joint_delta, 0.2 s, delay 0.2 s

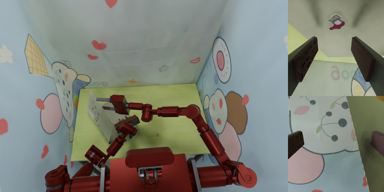R joints -162 -114 154 -61 -57 11 -90, 481 257 282, 24 96 -14, -3 -14 -99, 94. L joints 44 106 130 78 23 -101 -57, 485 149 41, 65 29 -70, -41 91 0, 46. Camera -98 20 1218, 55 -3 -84, -7 -100 -1

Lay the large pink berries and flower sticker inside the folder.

L510501516518508481488501
